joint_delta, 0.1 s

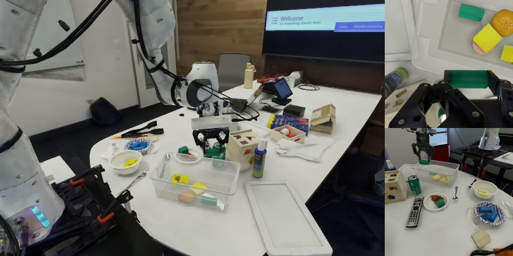R joints -19 33 5 -120 -21 156 -36, 578 -138 174, 5 -10 -99, -63 77 -11, 60. Camera 13 -581 631, 64 63 -44, 69 -72 -2

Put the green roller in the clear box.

R496529474501510542545460
